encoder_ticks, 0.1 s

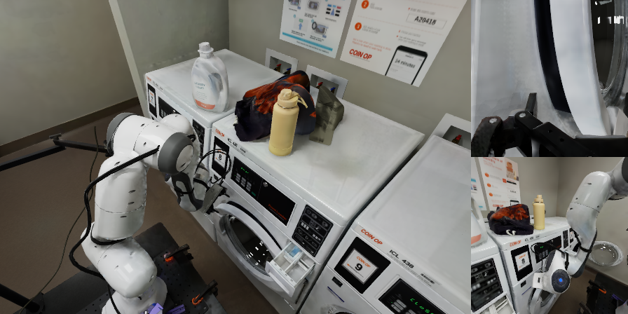R joints 9 22 14 -141 -107 145 32, 467 135 -328, 55 -31 -78, -83 -7 -56, 82. Camera 40 -434 663, 48 54 -69, 75 -66 0
2154,2304,2203,440,835,3693,2413,82

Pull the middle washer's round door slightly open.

2142,2300,2183,428,783,3703,2345,83
